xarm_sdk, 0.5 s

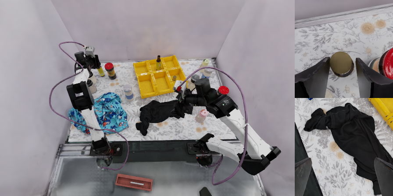R 172 -109 278, 34 76 -55, 92 -39 1, 90. L 616 420 149, 89 -16 -42, -17 -99 0, 38. Camera -188 19 949, 51 2 -86, -1 -100 -3
right.set_servo_cartesian([171.9, -109.1, 278.5, 178.5, -56.5, 68.1])
right.set_gripper_position(843)
left.set_servo_cartesian([616.1, 420.3, 149.5, 179.7, -65.0, -9.6])
left.set_gripper_position(356)

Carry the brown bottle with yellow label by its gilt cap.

right.set_servo_cartesian([169.2, -112.1, 268.7, 180.7, -55.5, 65.8])
right.set_gripper_position(849)
left.set_servo_cartesian([618.2, 421.5, 149.4, 179.1, -65.2, -8.6])
left.set_gripper_position(0)
